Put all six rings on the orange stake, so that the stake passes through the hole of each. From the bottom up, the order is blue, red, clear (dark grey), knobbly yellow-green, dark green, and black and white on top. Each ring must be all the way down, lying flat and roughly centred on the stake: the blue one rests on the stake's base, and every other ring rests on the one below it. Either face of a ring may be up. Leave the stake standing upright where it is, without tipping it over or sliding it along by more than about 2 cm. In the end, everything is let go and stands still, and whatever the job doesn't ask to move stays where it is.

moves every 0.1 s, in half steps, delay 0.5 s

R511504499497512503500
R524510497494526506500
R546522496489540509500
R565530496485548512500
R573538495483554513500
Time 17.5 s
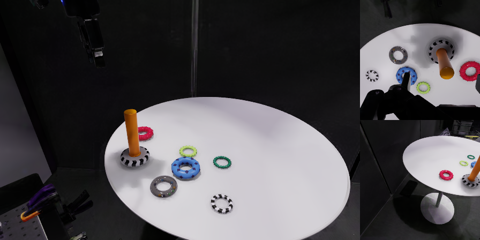C528 R445533383507600495449508586088e365451295

R577542496480554515500
R577546498480554515500
R575546497478554514500
R575548497478556514500
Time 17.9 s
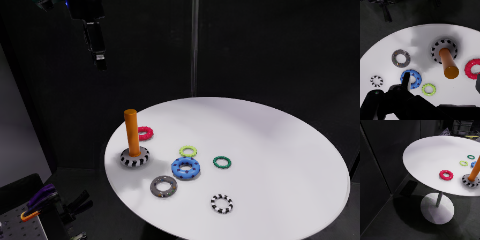C528 R448535383505600493459508591088e367450298

R573548497478556514500
R573548497478554514500
R571550494478554514500
R571550494478554514500
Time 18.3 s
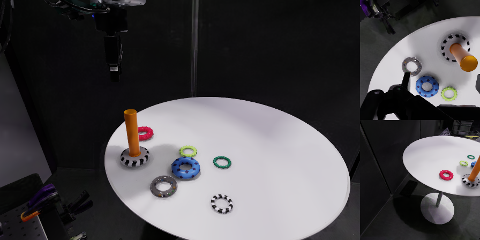C528 R458543382495599487483512598088e379448308

R571552494478554514500
R570552494480554515500
R569554496480556515500
R566554499482556515500
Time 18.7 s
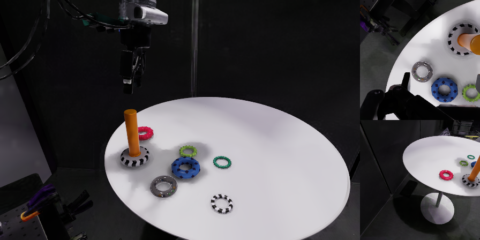C528 R467551382484597483509519598088e393449317

R563554502482556517500
R559554505484556518500
R559554507485558518500
R559556507485558518500
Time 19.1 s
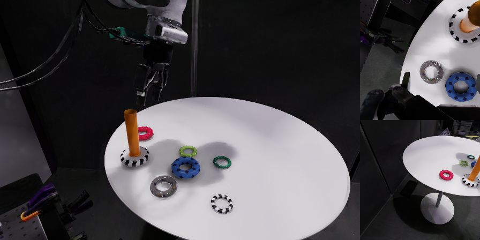C528 R477560381474595480533528590088e407453324

R559556507486558516500
R559556507486558516500
R558556509485556518500
R558554509485556518500
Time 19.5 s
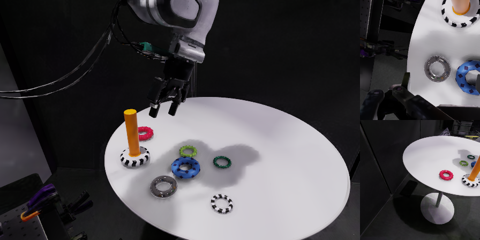C528 R485568379465592480551536578088e418459329

R558556509485556518500
R560556510486558516500
R559558507486558516500
R559556507486556516500
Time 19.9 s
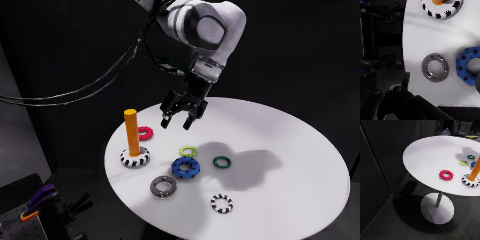C528 R494579379454588486570545556088e431469333

R557554506488554517500
R544538508491540514500
R539530509491536514500
R533522509492532512500
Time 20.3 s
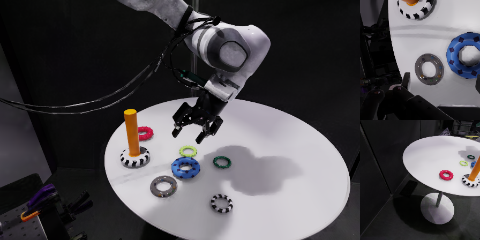C528 R502589379446584494579553532088e442480335

R530518510494530511500
R527516509495526509500
R519510506497520509500
R515508505497520509500
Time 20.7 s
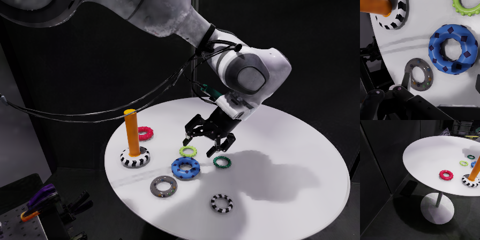C528 R509598378441581503581558510088e449491335

R513506504497520509500
R513504504495522509500
R514504503495524509500
R514504503497524509500
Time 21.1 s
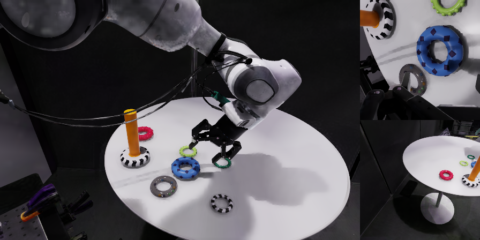C528 R513602379440580508580560497088e453497334

R509500503497518509500
R506496502499512508500
R503492503500508506500
R501490504500504506500
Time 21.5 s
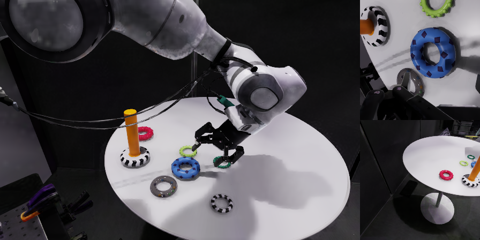C528 R515605379439579511578562489088e455501334

R499488504501504504500
R499490504501504504500
R499492502
R500496500
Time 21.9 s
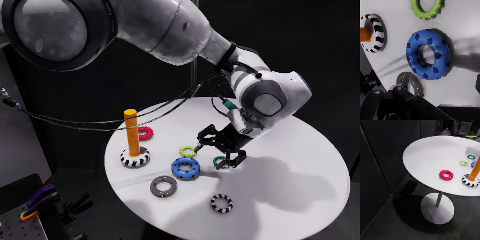C528 R517606379439578514576563483088e456503333

hold
hold
hold
hold
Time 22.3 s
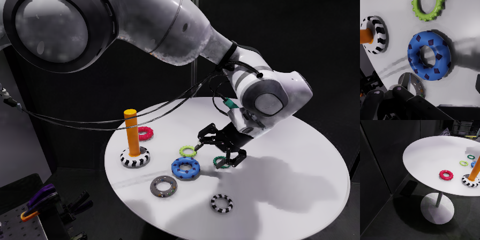C528 R517605379438577515575564482088e456504333

hold
hold
R497504501500500500460
R493510502500500500460
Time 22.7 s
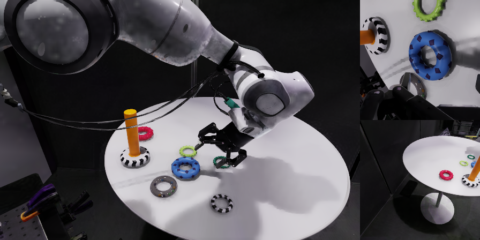C528 R517605379438577515574564481088e457504333

R491514503500500500460
R488518504500500500464
R487522506500500500474
R487522508501500498484
R489520509501500498494
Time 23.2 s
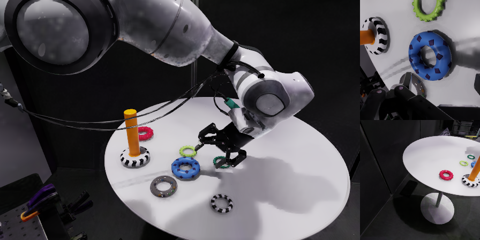C528 R517605379437576515574564481080e457504333

R489520509
R487522508
R487524508
R487526508
